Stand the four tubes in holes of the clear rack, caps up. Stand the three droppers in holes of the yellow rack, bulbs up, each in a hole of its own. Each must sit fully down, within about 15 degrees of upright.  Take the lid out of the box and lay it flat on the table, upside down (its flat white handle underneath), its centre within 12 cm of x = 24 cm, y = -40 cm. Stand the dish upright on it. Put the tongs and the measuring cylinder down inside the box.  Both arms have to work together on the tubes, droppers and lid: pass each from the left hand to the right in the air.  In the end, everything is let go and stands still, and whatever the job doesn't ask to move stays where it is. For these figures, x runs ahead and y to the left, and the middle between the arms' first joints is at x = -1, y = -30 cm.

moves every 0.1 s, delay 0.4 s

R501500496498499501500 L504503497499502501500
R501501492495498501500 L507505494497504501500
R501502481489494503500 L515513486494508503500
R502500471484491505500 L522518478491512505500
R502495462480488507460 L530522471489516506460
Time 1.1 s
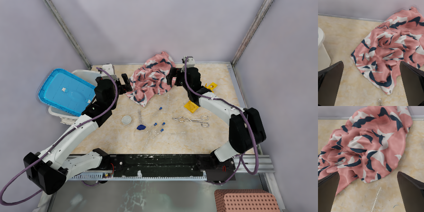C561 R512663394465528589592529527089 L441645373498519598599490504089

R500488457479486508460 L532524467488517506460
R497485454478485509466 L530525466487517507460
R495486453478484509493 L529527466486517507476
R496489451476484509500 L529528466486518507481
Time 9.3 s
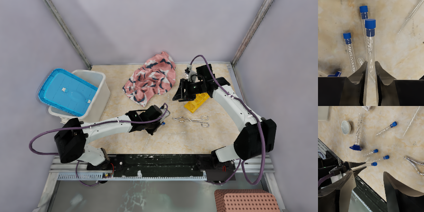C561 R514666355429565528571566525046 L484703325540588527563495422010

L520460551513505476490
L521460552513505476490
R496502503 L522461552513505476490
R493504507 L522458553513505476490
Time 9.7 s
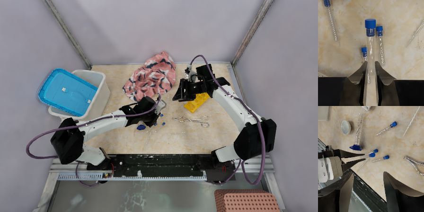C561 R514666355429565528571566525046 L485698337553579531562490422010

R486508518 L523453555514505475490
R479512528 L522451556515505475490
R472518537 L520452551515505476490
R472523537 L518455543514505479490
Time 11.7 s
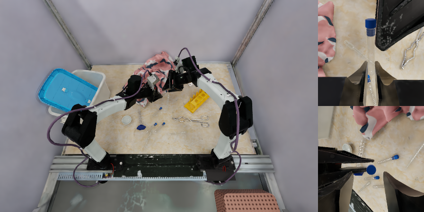C561 R500672375429564530571566525046 L495681371584538539548481414010

R495513503
R496512502
R497508501
R499502501
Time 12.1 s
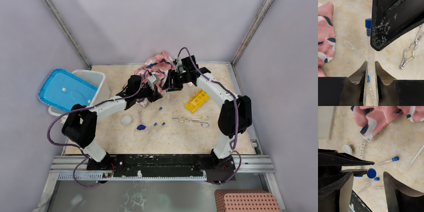C561 R499672376429564530571566526046 L495681371584538539548481414010

L499502499
L499504499
L499504499
L499504499
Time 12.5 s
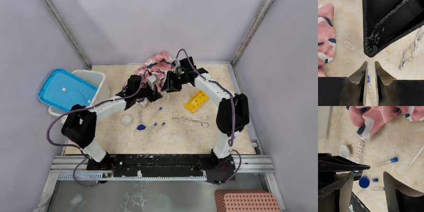C561 R498675377430565528571566525046 L495680371584537539548481414010

L499504499
L499504500
R499498498 L499504499
R498496497 L499504499
R498495497 L499504499
R497494496 L499503500
R498494497 L499502501
R499494497
R500494498
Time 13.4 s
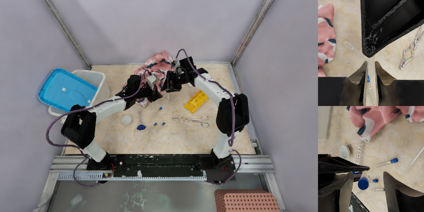C561 R498675377430565528571566525046 L495680371584537539548481414010

R501494498
R501495498
R501495498
R501495498500500501460
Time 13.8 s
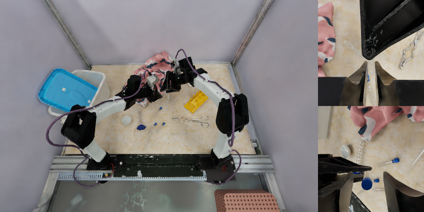C561 R497675376430565528571566525046 L495680371584538539548481414010

R501495498500500501460
R501495498500500501467
R502496499501500500490
R502496499501500500490
R502496499501500500490
R502497499 L499500500500500500514
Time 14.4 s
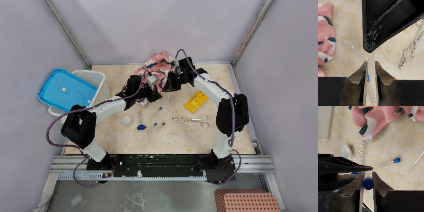C561 R497675376429565528571566524011 L495680371584538539548481414010

R502497499 L498500499500500500514
R503498500 L491498494499499501513
R505501503 L484496490
R512507510501501497490 L483498478497498506500
R517509516503501495490 L486496470497498510500
R526510526506501492490 L494501461495497515500
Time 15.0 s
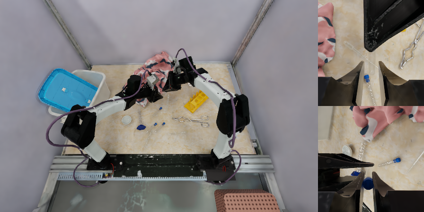C561 R497673376429565529571566525011 L495680371584538539548481414023

R532513533508502489490 L499511455492496519500
R535518537509502487490 L502522450489495523509
R536526537508502486490 L499526451488493525509
R536533537506501485490 L496524455488491525507
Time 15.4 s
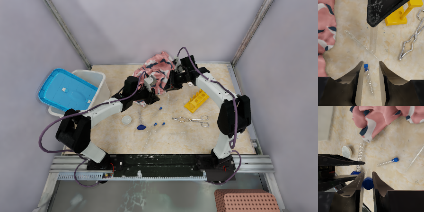C561 R500671378430565531572565525011 L490680366580543541552481417023

R536535537505501485490 L496516458490489524500
R536533538506501485490 L498509461491489522500
R537530538507501485490 L499509461491488522500
R537529537507501485490 L498517466491489520500
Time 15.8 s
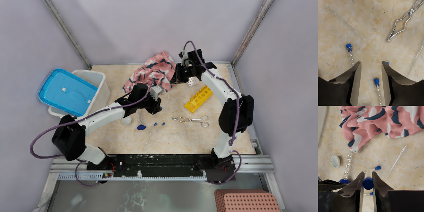C561 R510668387437565542578555530011 L491687351569563536557485419032

R537529538507501485490 L496526471492490519500
R538529539507502485490 L494531482494492514500
R538530540507502485490 L495528491496493509500
R538530541507502485490 L498517498499495504500
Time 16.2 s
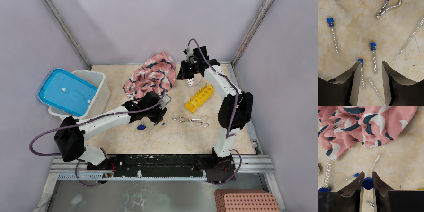C561 R520671397446568550584543532011 L493690337552579533564491423032

R537528542508502486490 L499513499500497502500
R537527544509502486490 L501509498
R538526544510502486490 L502507499
R538524546511502486490 L503506498
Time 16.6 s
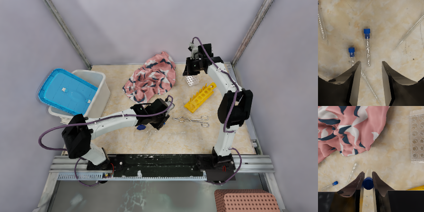C561 R531673406456569557589530533011 L491697332539587531569495428032

R537524544510502487490 L503506498
R528522536508501489490 L502506498
R524523533507501490490 L501504498
R520524529505500491490
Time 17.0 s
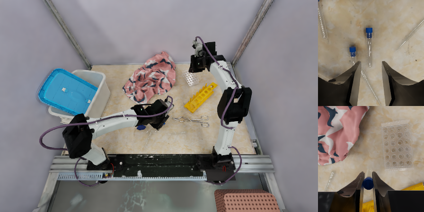C561 R540675414464569563593519532011 L491699332537587532570496429032

R519524529505500492490
R516525526504501493490
R514528521502501495490
R511529518501501496490
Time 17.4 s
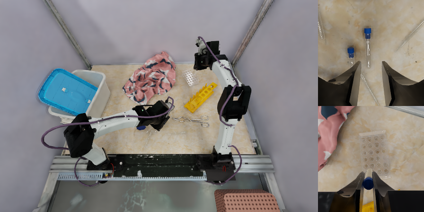C561 R550677423472566569595507531011 L491700331537587532570496429032

R508530517500500497490
R508530516500500497490
R507530516499500497490
R506529514499500497490
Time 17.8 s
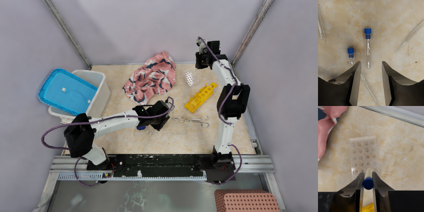C561 R553678427476565572595501531011 L491700331537587532571496429032

R505529514
R505528511
R505526510
R505525510
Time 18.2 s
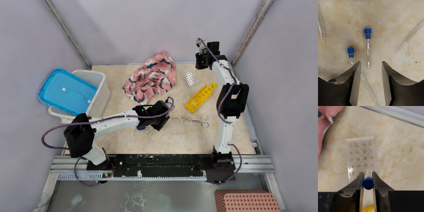C561 R554680428476566572595501531011 L491700331537587532571496429032

R505525510
R505525510
R505525510
R504524508
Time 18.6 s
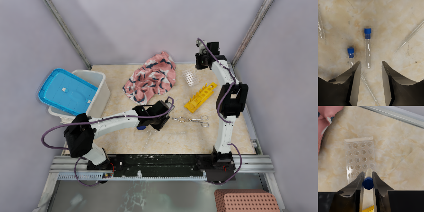C561 R554681429476566572595500532011 L491700331537587532571496429032

R503517505
R501505503
R500496502
R499494501
R499495500
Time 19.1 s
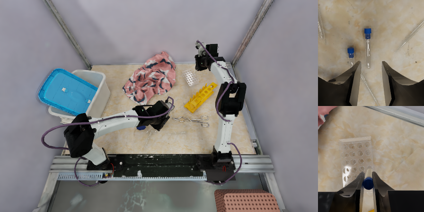C561 R555688431477567571595499531011 L491700331537587532571496429032

R499495499
R499496499
R499496499
R499496499
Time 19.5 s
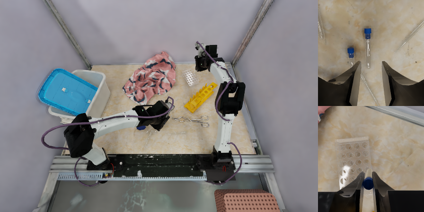C561 R556689432478567571595498531011 L491700331537587532571496429032

R500496499
R499496499
R499496499
R496497498 L499505499499500501500
R494497497499499500490 L498510498498500503500
R493498496 L495522496496499506500
R494498496 L492534494494499510500
R494499495 L490540493493499511500
R494499495 L489540493493499511500
R494499495 L490530495494499509500
R494499495 L492523496496498507500
R495499495 L493517497497498505500
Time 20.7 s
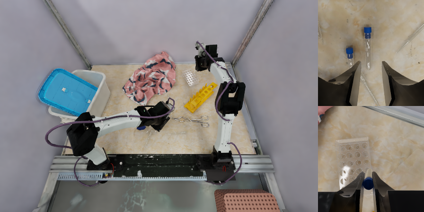C561 R555688432478567571595498531011 L491705331533590529570497429032

R495499496 L494514497497498504500
R497502496 L494513498497499504500
R499504496 L494513498497499504500
R501509497497500500490 L494511498498499503500
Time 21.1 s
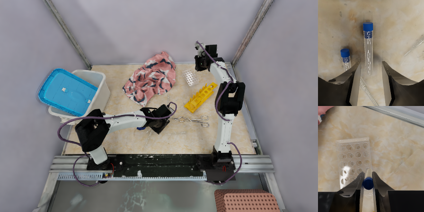C561 R555688432478567571595498532011 L489713329526593525570499429032

R501515496496500500490 L495509498498499503500
R501521499496500500490 L495509498498499503467
R501527501495500500490 L495509498498499503467
R501532504495501500490 L494509499498499503478
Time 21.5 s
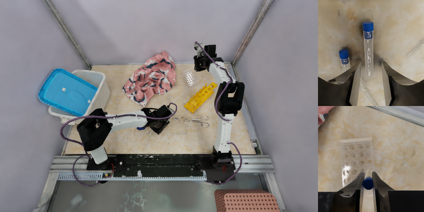C561 R554689431477567570595499532011 L488714329524594524571500429032

R501537506494501500490 L494508499499499503490
R501537507494501500490 L496502500500499501490
R500535506495500500490 L497495501501499499490
R501528503496500500490 L498481506503499494490
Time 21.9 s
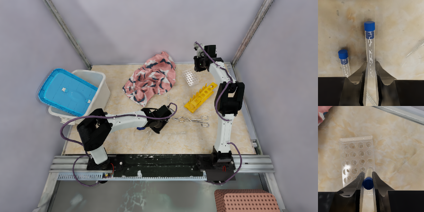C561 R554689431477568570595499532011 L489714329525594523570499429011

R501523502497500500490 L498467512506500490490
R501521503497500500490 L499465513506500489490
R501522503497501500516 L504454521508502484490
R501521503497501500516 L506450527510504481490
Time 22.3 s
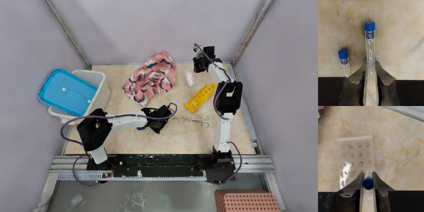C561 R554693432477569568595499532011 L489714329525594524571499429011

R501521503497501500515 L506453527509505481490
R501519502497500500500 L509453532511507479490
R501514501 L513455536512508477490
R505496496 L515458541513509475490
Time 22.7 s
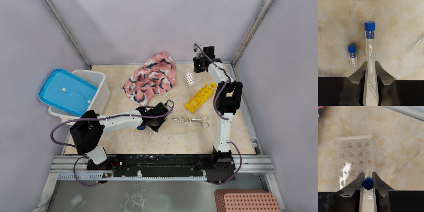C561 R554694432477569568595499532018 L487708332530591528571498430011

R509481491501501500500 L516459544514510473490
R508469480500501502500 L518458546515511472490
R506459470 L520455545517511472490
R504458471 L520459534515510477490
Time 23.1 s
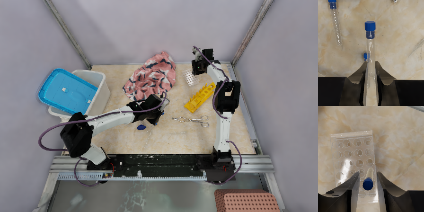C561 R554700432477572566595500532026 L487700339542585532570493429011

R495456469500499505500 L520460533515511477490
R485463468498498508500 L519462535515511477490
R477475458492498511519 L517463540515511476490
R472480452490498513519 L515463543515510476490
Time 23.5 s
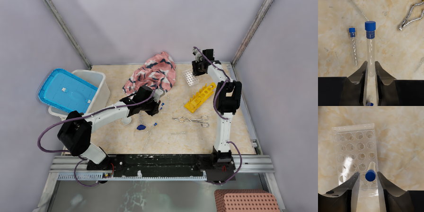C561 R554698428477573564595501532026 L488694354560571538565485425011

R466479450489497514514 L516463534514509479490
R463476449490496515500 L517461525514509482490
R463474450490497515500 L516461516513508486490
R465476450490497515500 L513463512511506489490
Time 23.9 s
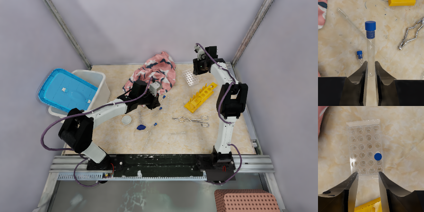C561 R552689422475573564595505532037 L491689363572557539558480421010

R466479449489497515500 L510467510510505491490
R466481448489497515500 L508470510509504492490
R466483448489497515500 L508471510508503493490
R466482447489497515500 L507472510508503493490
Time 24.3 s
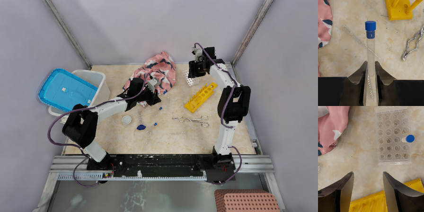C561 R543684410465574557593517534044 L493688368579547539553478418010

R465481448489497515500 L506474509507502494490
R466480449489498516500 L504481506506502496490
R466481449489498516500 L502489502503501498490
R467482448488498515500 L500495500
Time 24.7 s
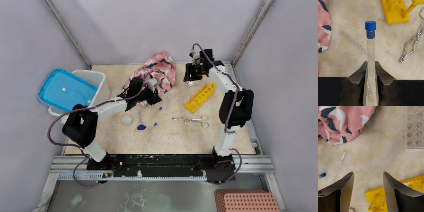C561 R534681399456575550589530534044 L494685369581544538551478417010

R467482449488497515500 L499497499
R467482449489497515500 L499497500
R468483448488497515500 L499497500
R469483448488498515500 L499498500
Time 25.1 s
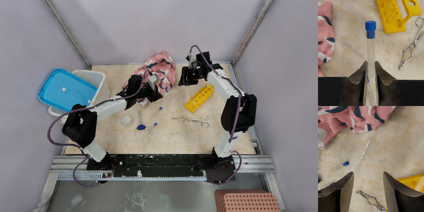C561 R525678389448573544585541533044 L495681371584539539549480415010

R469483459490498514500 L499498500
R469485468491498513500 L499498499
R471491488494499511500 L499498499
R474497501496499508500 L499499499
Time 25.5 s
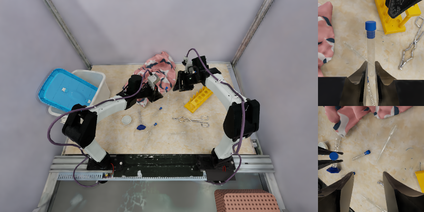C561 R515674376439570535579554530044 L495681371584538538548480415010

R479501509497499506500 L499500500
R482505513498499505500
R484502513499499504500 L499503500
R486498510500499504500 L499502500
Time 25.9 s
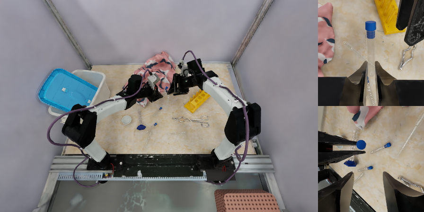C561 R507671369433567530574562527044 L495680371584538539548480415010

R487494509501499504500 L499502500
R489494509501499504500
R490497508500499503500
R492498506500499503500
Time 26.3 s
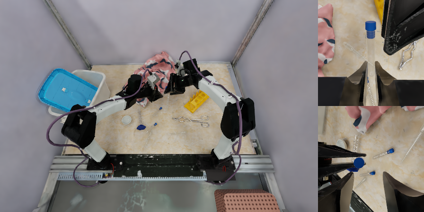C561 R502674372432567529573564525044 L495680371584538539548480415010

R492498505500499503500
R492498504500499503500
R493497504500499503500
R494496503
